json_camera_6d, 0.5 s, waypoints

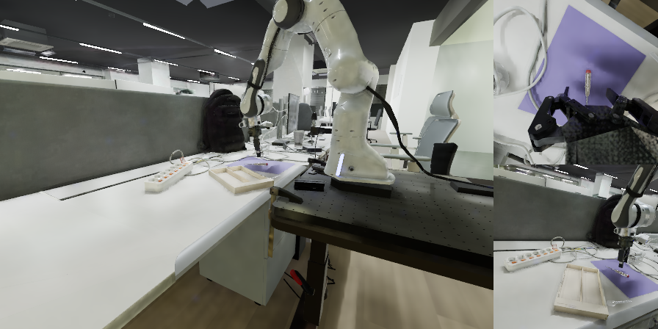R 69 -50 1201, 19 95 24, -5 25 -97, 88. Camera 300, 1 -97 -24
{"arm": {"position": [0.069, -0.050, 1.201], "rotation": [0.980, -0.174, -0.091, -0.046, 0.252, -0.967], "gripper": 0.088}}

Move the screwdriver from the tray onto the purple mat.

{"arm": {"position": [0.075, -0.104, 1.177], "rotation": [0.981, -0.176, -0.087, -0.042, 0.245, -0.969], "gripper": 0.088}}
